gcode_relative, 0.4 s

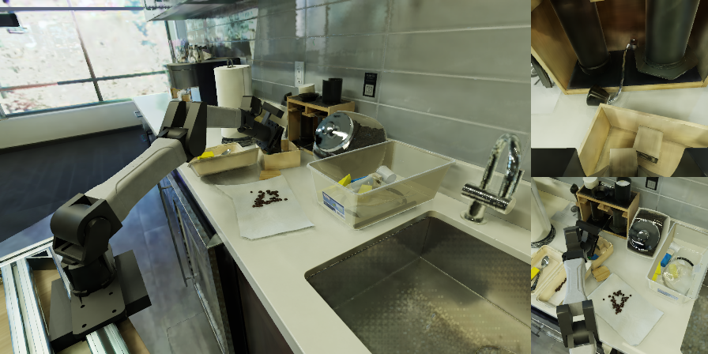R 624 327 35, 85 6 -53, -2 -99 -14, 27. Camera 73 -462 418, 47 76 -45, 83 -56 -6

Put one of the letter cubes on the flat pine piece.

G91 G1 X1.7 Y4.6 Z26.3 A1.0 B-2.0 C0.1 S0.0
